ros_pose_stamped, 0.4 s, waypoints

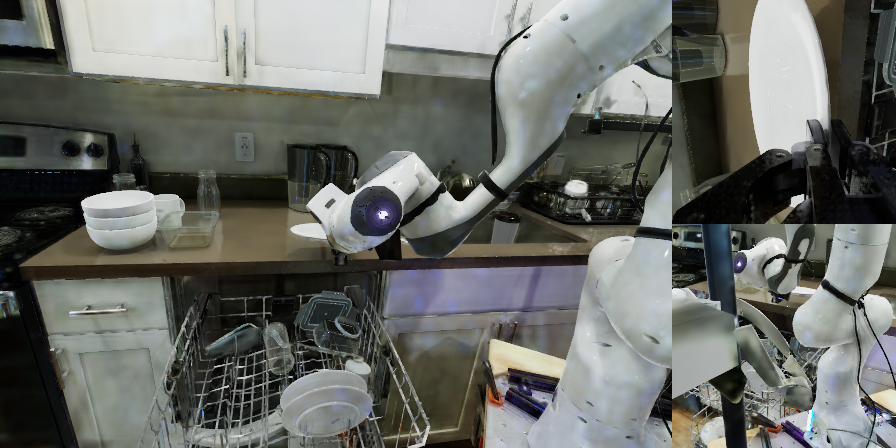R 525 -92 104, 51 -72 -48, -27 39 -88, 6. Camera 224 551 390, 40 -86 -33, -90 -44 6
pose: {position: {x: 0.5253, y: -0.0921, z: 0.1038}, orientation: {x: -0.257, y: 0.819, z: -0.487, w: 0.159}}
gripper: {position: 0.0062}

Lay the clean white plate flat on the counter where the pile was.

pose: {position: {x: 0.5857, y: -0.1461, z: 0.0609}, orientation: {x: -0.255, y: 0.785, z: -0.536, w: 0.177}}
gripper: {position: 0.0003}
